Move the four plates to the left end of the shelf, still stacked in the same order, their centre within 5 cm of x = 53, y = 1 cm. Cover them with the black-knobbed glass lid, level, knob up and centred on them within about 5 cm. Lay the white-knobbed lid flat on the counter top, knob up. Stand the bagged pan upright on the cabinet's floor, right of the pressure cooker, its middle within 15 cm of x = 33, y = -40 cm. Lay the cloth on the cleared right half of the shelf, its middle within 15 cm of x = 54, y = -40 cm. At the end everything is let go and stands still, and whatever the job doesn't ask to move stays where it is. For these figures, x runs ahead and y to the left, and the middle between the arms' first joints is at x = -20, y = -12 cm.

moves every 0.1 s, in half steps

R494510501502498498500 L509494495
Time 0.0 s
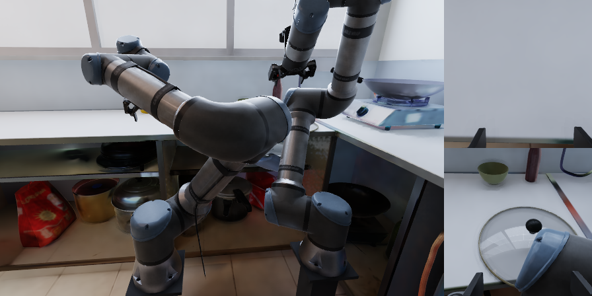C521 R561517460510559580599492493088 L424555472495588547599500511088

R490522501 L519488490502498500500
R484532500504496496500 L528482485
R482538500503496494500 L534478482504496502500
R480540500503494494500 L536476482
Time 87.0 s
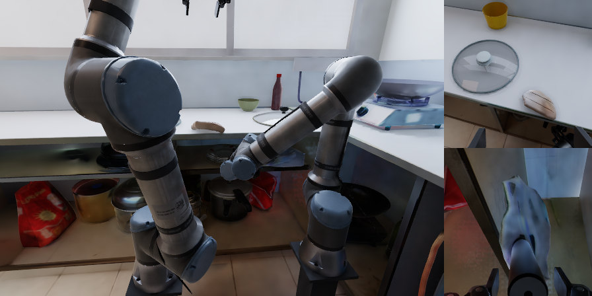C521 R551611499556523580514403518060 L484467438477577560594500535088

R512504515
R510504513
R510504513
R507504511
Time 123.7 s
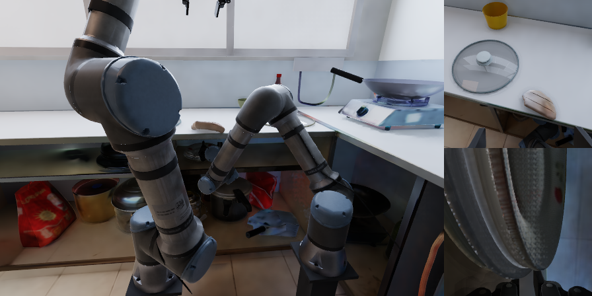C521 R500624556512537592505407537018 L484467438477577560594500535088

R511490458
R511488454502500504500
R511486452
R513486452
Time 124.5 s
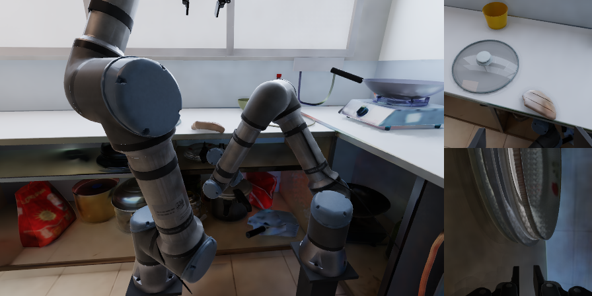C521 R502622545512536593507407536018 L484467438477577560594500535088

R500488452505502506500
R500488452505502506500
R498488452505502506500
R498488450505502506500
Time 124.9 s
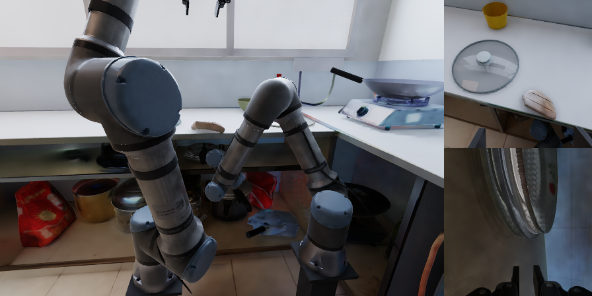C521 R501621539511535593509406534018 L484467438477577560594500535088

R498488450503500506500
R500490462
R500490462503500506500
R500490462503500506500
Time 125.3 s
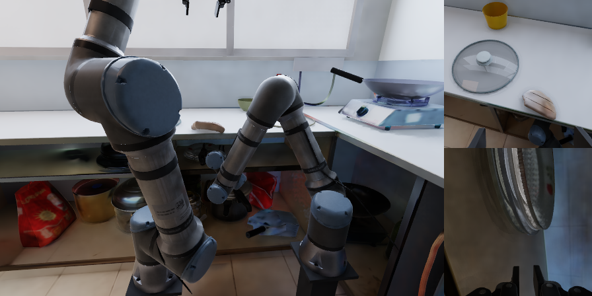C521 R501620534511534593511406533018 L484467438477577560594500535088

R499490458503502506500
R499490454503502506500
R498490452503502506500
R498490452505502506500
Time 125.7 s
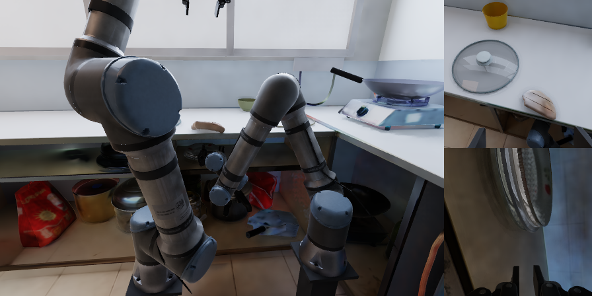C521 R500619529511534594513406532018 L484467438477577560594500535088

R498490452505500506500
R498488452505500506500
R500490462
R500490462503500506500
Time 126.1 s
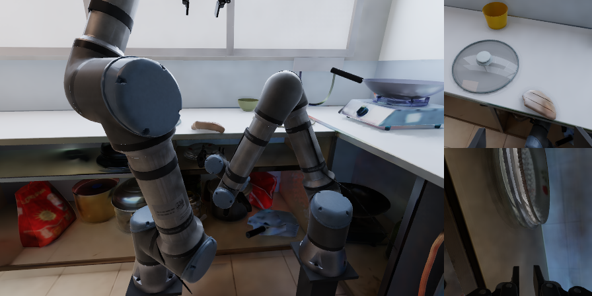C521 R500618524510532594515406531018 L484467438477577560594500535088

R500490462503502506500
R499490458503502508500
R499488456503502508500
R499488454503502508500
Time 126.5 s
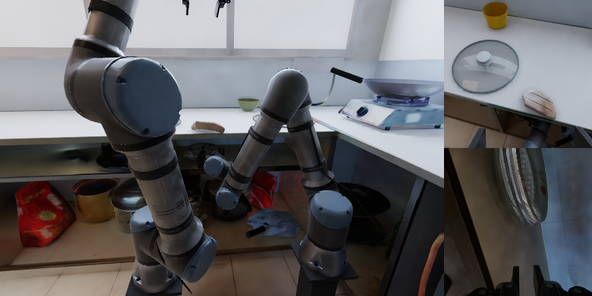C521 R499617518510532594518406529018 L484467438477577560594500535088

R498488452503502510500
R498488452503502510500
R499490460503502508500
R499488460503502508500
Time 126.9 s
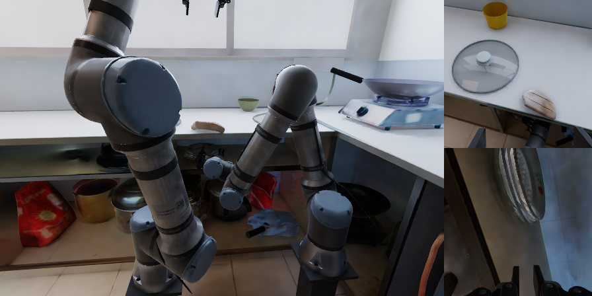C521 R499616513509531595522407528018 L484467438477577560594500535088

R499488460501502510500
R499486458501502510500
R499486454501502512500
R499486454501502512500
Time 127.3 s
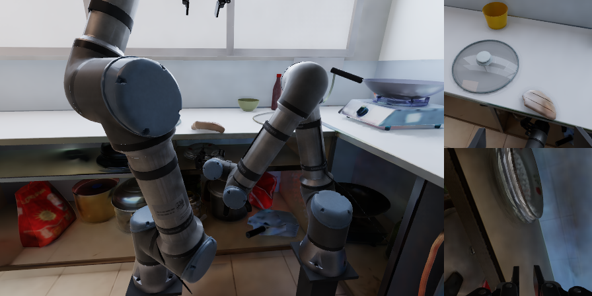C521 R498615508509531595526407528018 L484467438477577560594500535088

R498486452501502512500
R500488462501502510500
R500486464501504512500
R500486462502504514500
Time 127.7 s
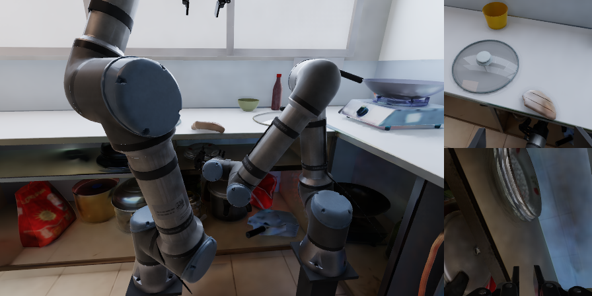C521 R498614503508531595530408527018 L484467438477577560594500535088

R499484460502504516500
R499482456502504518500
R499482456502504518500
R500486466502504514500
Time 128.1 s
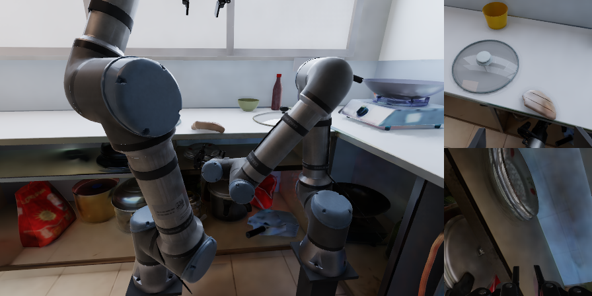C521 R497612498508531595537411526018 L484467438477577560594500535088

R498484466500506516500
R498482466498506520500
R496480462499508524500
R495478460499508526500
